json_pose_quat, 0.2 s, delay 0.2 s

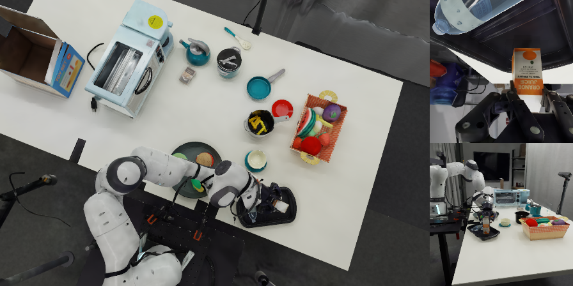R 377 -384 80, -14 -80 -58, 99 -17 -1, 35. Camera 315 -120 1395, 16 6 -98, 34 -94 0
{"arm": {"position": [0.377, -0.384, 0.080], "rotation": [0.293, 0.677, 0.574, -0.355], "gripper": 0.035}}

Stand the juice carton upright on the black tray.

{"arm": {"position": [0.379, -0.385, 0.080], "rotation": [0.296, 0.676, 0.574, -0.355], "gripper": 0.000}}
